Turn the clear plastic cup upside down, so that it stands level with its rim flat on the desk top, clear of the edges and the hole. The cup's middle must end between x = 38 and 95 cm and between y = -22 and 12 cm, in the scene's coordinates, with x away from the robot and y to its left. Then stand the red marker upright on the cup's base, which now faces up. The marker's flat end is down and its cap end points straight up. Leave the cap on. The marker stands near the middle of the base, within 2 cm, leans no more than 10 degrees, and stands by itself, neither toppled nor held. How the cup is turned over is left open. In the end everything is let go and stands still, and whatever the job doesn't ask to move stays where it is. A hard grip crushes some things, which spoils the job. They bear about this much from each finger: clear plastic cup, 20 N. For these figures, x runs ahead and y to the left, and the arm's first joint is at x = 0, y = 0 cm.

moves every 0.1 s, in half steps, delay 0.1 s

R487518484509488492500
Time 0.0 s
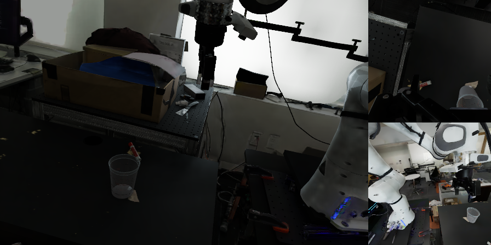C526 R522549419509597522506522403088e624442378

R472536471515476483500
R459552457522466476500
R448560453527464472500
R441558456529464472500
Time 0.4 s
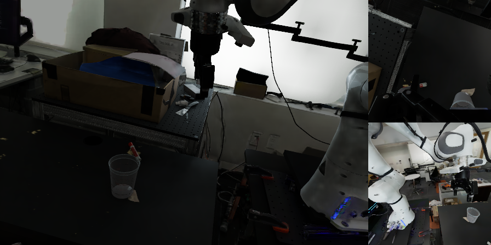C526 R519555413514594532522528407088e617442378

R437556459529464472500
R438554461529464470500
R438552461529466470500
R438550461531466472500
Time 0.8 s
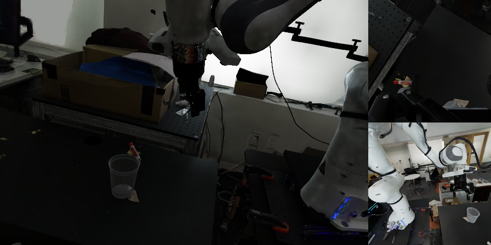C526 R512565406518586547546535418088e602444378

R435550459531466472500
R435552459531466472500
R435552457531466472500
R433552458532466474500
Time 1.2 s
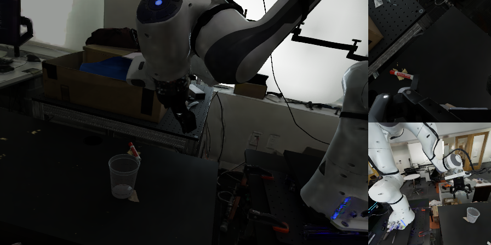C526 R505573399519576562566537435088e586449376

R433554456532466474500
R433554456532466474500
R432554454532464474500
R432552454532464474500
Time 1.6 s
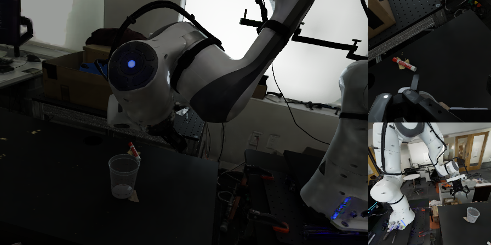C526 R498582391515564575582535454088e571457372

R432552454531462472500
R433552456531462472500
R433554456531462472500
R436558461531464472500
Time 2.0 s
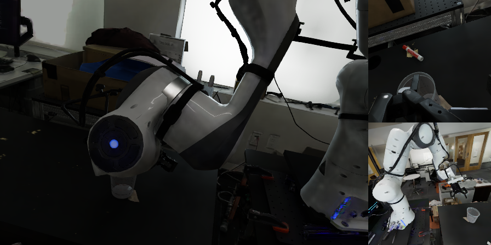C526 R491591384506552585593528477088e560468365

R439564467532464474500
R443572476530466474500
R446578484530466476500
R454580492528470476500
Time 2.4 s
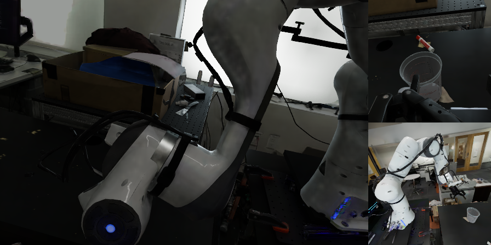C526 R485603379495541591599517498088e551481359

R459574498525474481500
R463562499521478484500
R468548502518482488500
R472536503517486491500
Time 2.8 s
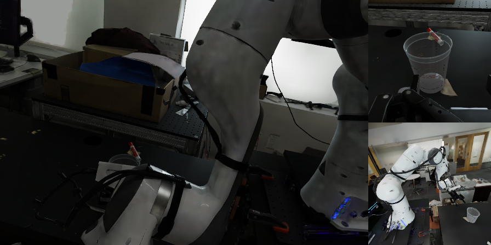C526 R483615379487533593599507511088e547492354

R474526503515488493500
R476518502513490495500
R478512502511490496500
R480508500510492498500
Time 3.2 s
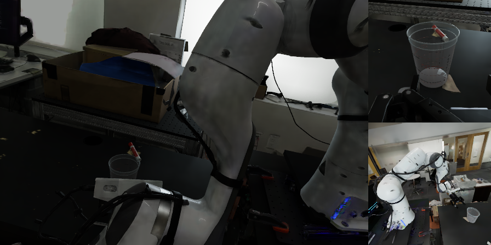C526 R482620380484530594599503516088e545498352

R480508500510492498500
R480508500510492498500
R480510500510492498500
R482504499508494499500
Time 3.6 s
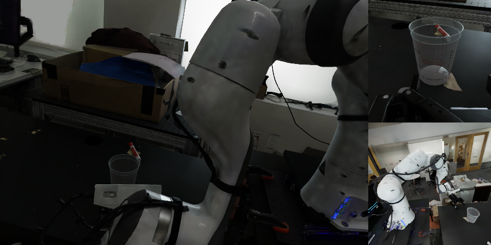C526 R481623381482529594598501519088e544500352

R482500499508496499500
R481494497506496499500
R481492497506498501500
R483490497506498501500
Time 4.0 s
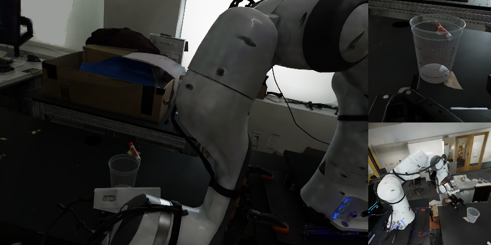C526 R481624381482528594598500519088e544502351

R484490499506498501500
R487492498
R492496500
R496498499
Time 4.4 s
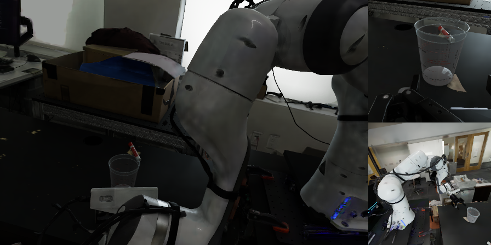C526 R479623380481526595598500520088e544502350

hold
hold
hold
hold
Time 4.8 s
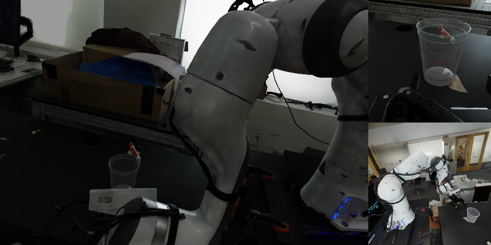C526 R479623380481525595598500520088e544503350

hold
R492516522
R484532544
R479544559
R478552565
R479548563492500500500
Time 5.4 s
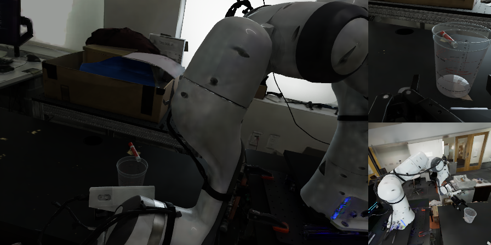C526 R477625387480522595598499521088e543506352

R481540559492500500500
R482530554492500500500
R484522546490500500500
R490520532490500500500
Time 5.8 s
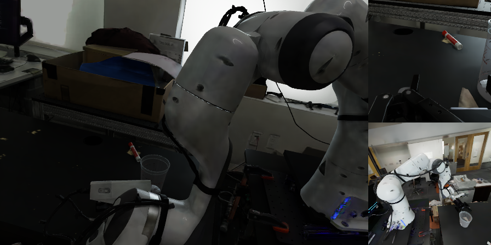C526 R474628396480522596598499521088e541508355

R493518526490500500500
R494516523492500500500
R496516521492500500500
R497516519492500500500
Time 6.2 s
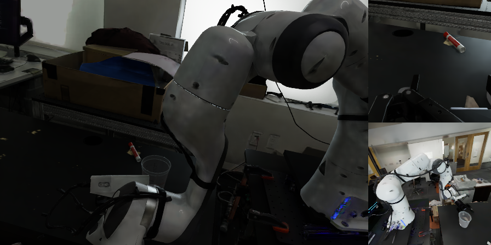C526 R473628400480522596598500521088e541509356

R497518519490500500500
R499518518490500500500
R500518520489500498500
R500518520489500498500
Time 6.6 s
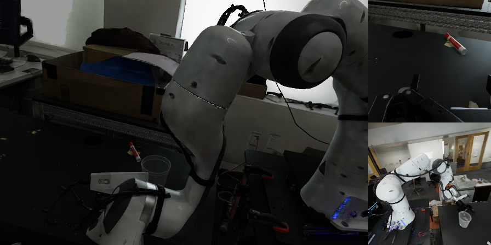C526 R472628403480522595598500521088e541509357

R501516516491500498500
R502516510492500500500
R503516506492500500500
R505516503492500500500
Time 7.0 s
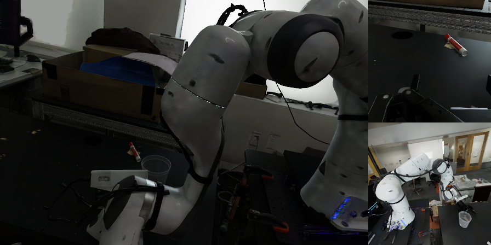C526 R472628404480522596598500520088e540509358

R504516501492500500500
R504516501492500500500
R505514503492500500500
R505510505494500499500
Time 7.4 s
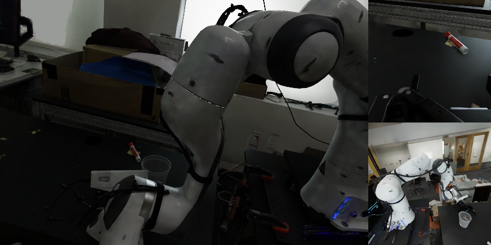C526 R472630404480524595598500521088e540509358

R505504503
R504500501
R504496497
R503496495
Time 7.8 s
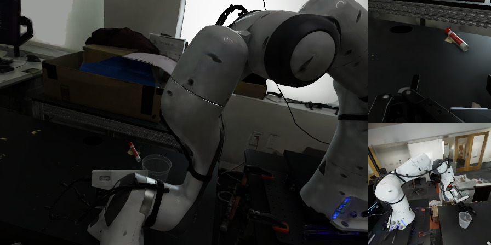C526 R472631405480526595598499521088e540509359

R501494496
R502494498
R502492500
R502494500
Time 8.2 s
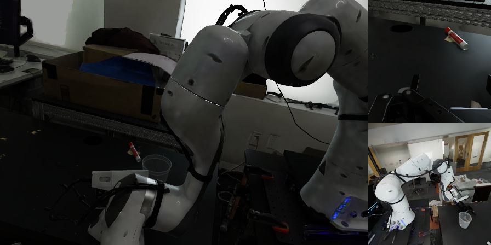C526 R472631405480526595598499521088e540508359

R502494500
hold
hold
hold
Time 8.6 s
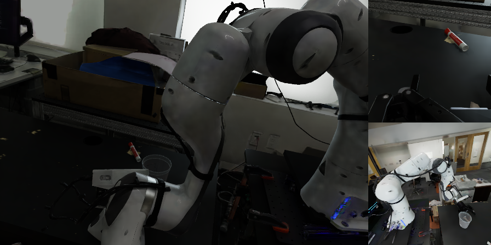C526 R472630405480526594598500521088e540508359

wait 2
R504502479
R508502456
R512500437
R517496428
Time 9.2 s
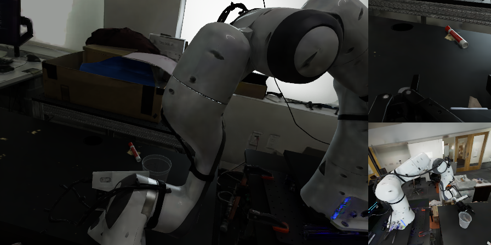C526 R473632400479528594598500522088e541507358

R521492429504504501500
R528490434506506501500
R547490459506506501500
R564490482506508501500
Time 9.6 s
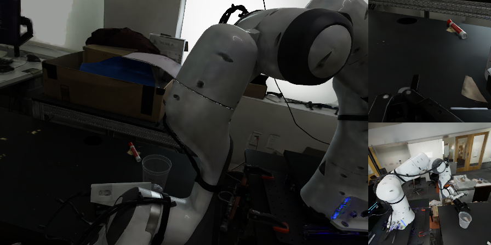C526 R475632389477528593597501524088e542507355

R583490507506508499500
R596486523506508499500
R599482528506506499500
R599480528504506499500
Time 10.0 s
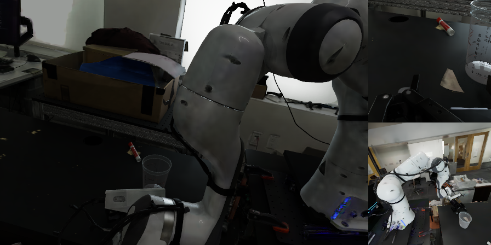C526 R486633391478527594597500523088e543504353

R582480527504504499500
R568482528
R542484531
R520488533
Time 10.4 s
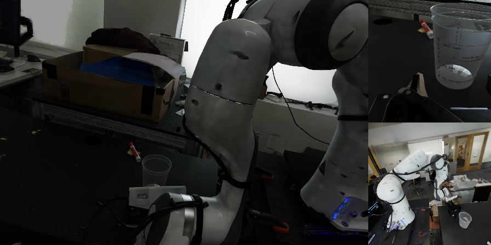C526 R498631395479526594598499521088e544500354

R503492538
R493496540
R490500543
R490502543
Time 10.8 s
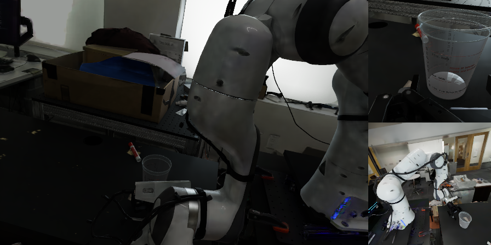C526 R498630400480525595598499521088e544499355

R489502539
R490500534
R491500528
R492498520
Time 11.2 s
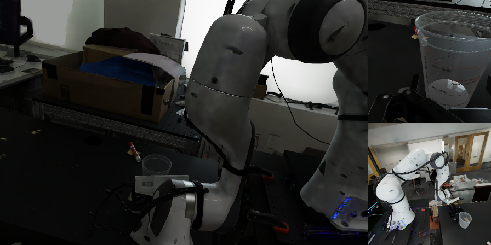C526 R497631405480526595598499521088e543499357

R493498518
R491498518
R492498522
R492500522
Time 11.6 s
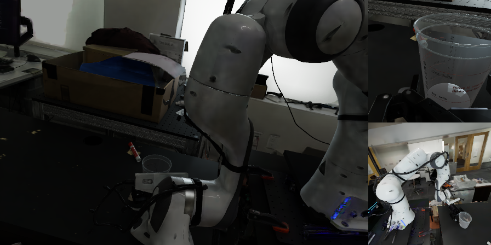C526 R497630407480526595598499521088e543498358

R493500518
R494500513
R493500507
R493498505
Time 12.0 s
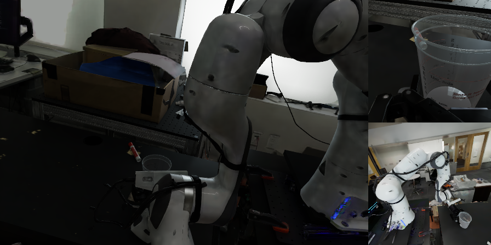C526 R497631409480526595598499521088e543498359

R493498505
R493498505
R495498505
R496500503
hold
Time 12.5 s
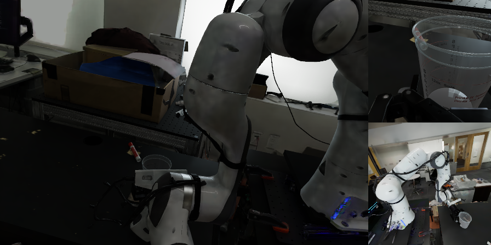C526 R496630409480526594598500521088e543498359

hold
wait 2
R498500498500500500492
R498500498500500500492
R498500498500500500494
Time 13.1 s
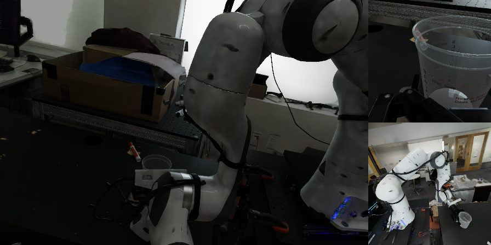C526 R496630409480526594598500521080e543498359

hold
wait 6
R499472486502502500500
R501446473504504501500
R503430449510510500500
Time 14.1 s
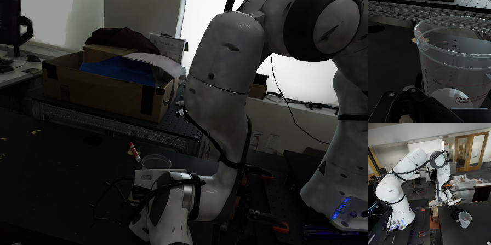C526 R495629408479526594598501521080e544497358

R511424431516516499500
R516436413524520498500
R515452406528522497500
R514472422526522497500
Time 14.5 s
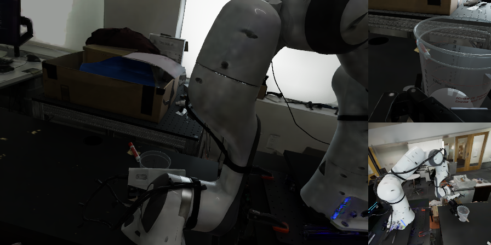C526 R495618397485519597599502515080e546495352

R515488426526524497500
R516498432528526497500
R514502436526526495500
R513508453522520496500
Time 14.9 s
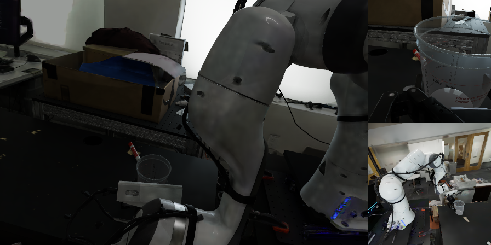C526 R495615385493509599600502507080e547501345

R513508459517520495500
R516506464517520495500
R516502466515520495500
R516502466515518495500
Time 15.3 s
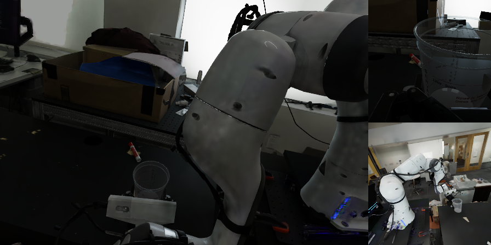C526 R494615380498503600600502502080e547508341

R517502470513516495500
R519502472513514495500
R520502474513514495500
R520502476511514496500
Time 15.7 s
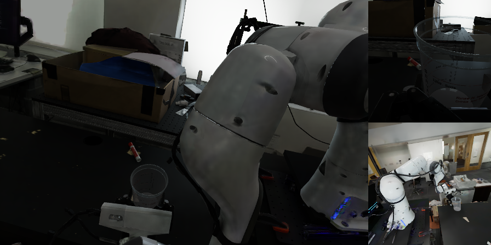C526 R494614376501500600600502499080e547513339

R520502476511516496500
R519502484509514494500
R520504488509512494500
R521504494507512495500
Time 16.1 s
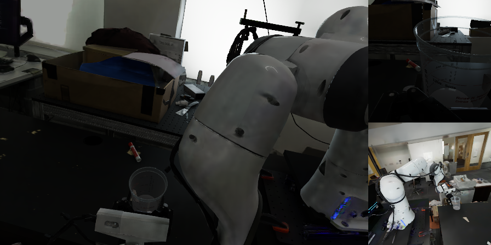C526 R494614374503498600600502497080e548516338

R522504496507510495500
R522502496507510495500
R522502498507510495500
R518504497505508495500
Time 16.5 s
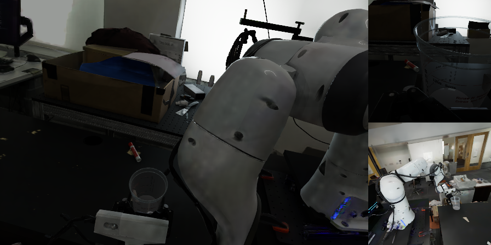C526 R495614374505496600600501495080e548518337

R511504496504506497500
R506502497
hold
hold
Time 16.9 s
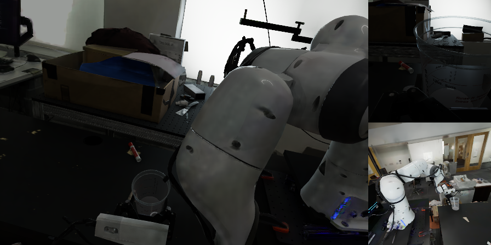C526 R497615373508494600600500492080e548520337

hold
hold
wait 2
R500498502502496544500
R500498502506494588500
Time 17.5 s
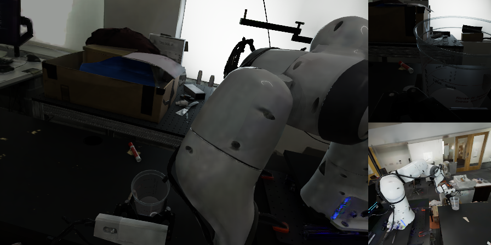C526 R497615373508494600600504492080e548520337

R500498502509492624500
R498500502508490641500
R496504501508488649500
R494504503508486651500
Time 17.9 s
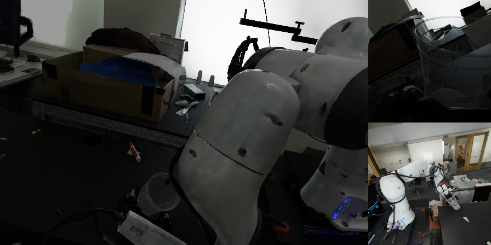C526 R497614373509493599576565498080e549520334

R495504505508486653500
R497504507508486653500
R498504509508486653500
R500504510510488653500
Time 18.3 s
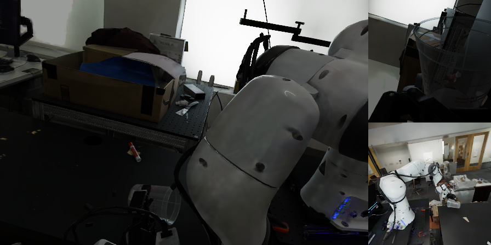C526 R497614372509494599508599506080e552520330

R498506511510488653500
R498508513510486651500
R496510513510486651500
R498508513510486651500
